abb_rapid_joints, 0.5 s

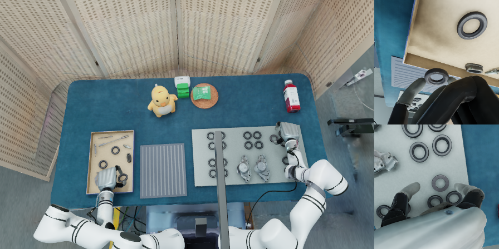R joints 48 -69 -8 -82 -30 48 -10, 463 -417 84, 3 13 -99, 97 -23 0, 61, tips 24 90 126, 20 140 143, -2 80 88, -16 86 79, -35 85 78. L joints -24 -69 12 -115 51 81 18, 287 342 78, 20 -52 -83, 91 41 -4, 36, tips -9 89 121, 5 120 152, 10 74 84, 22 85 73, 39 88 65. Camera 58 49 1342, 36 -2 -93, -4 -100 0
T_ROB_R: MoveAbsJ [47.9,-68.7,-7.8,-81.5,-30.3,47.6,-10.4], vmax, fine, tool0;
T_ROB_R: g_MoveTo 60.8;
T_ROB_R: Set_thumb [24.1,89.8,126.0];
T_ROB_R: Set_index [19.8,139.6,143.0];
T_ROB_R: Set_middle [-2.1,80.2,88.3];
T_ROB_R: Set_ring [-15.9,86.4,78.9];
T_ROB_R: Set_little [-35.0,85.4,77.6];
T_ROB_L: MoveAbsJ [-23.7,-69.4,12.4,-115.4,50.6,81.5,17.6], vmax, fine, tool0;
T_ROB_L: g_MoveTo 35.9;
T_ROB_L: Set_thumb [-8.7,89.1,121.5];
T_ROB_L: Set_index [5.5,119.5,152.3];
T_ROB_L: Set_middle [10.4,73.5,83.6];
T_ROB_L: Set_ring [21.7,85.3,73.0];
T_ROB_L: Set_little [38.6,87.9,65.4];

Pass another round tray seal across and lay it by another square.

T_ROB_R: MoveAbsJ [38.3,-63.7,-3.2,-88.9,-70.8,54.5,17.9], vmax, fine, tool0;
T_ROB_R: g_MoveTo 67.3;
T_ROB_L: MoveAbsJ [-28.4,-59.9,8.1,-115.1,63.6,56.8,-26.0], vmax, fine, tool0;
T_ROB_L: g_MoveTo 32.5;
T_ROB_L: Set_index [5.4,119.7,152.4];
